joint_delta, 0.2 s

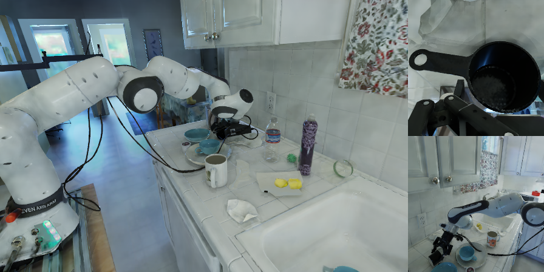R joints -4 66 15 -57 39 125 -100, 799 207 45, 11 70 -70, -98 18 3, 88. Camera 157 -689 489, 47 79 -39, 84 -53 -7

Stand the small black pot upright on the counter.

R511522495525496517504499
